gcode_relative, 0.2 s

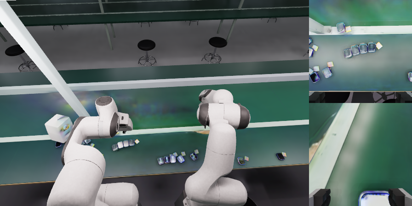R 567 -401 41, -10 39 -92, 97 26 0, 67. L 329 233 314, 0 2 -100, -1 -100 -2, 78. Camera -113 35 1107, 63 -3 -78, -6 -100 -1

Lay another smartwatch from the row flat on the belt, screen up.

T1 G91 G1 X-27.4 Y10.7 Z0.0 A-0.1 B0.2 C1.0 S68.2
